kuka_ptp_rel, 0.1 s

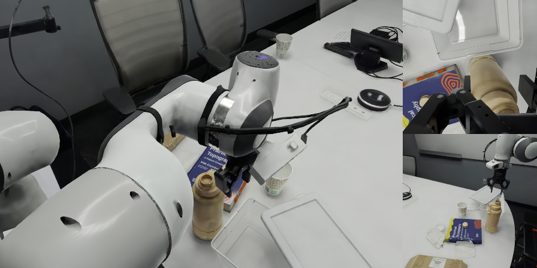R joints -115 66 90 -136 -74 106 -73, 410 -223 281, -2 0 -100, -100 -1 2, 60. Camera 55 -498 888, 47 54 -70, 75 -66 0

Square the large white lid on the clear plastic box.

PTP_REL {A1 -0.04, A2 0.21, A3 0.04, A4 0.01, A5 -0.11, A6 -0.17, A7 0.03}
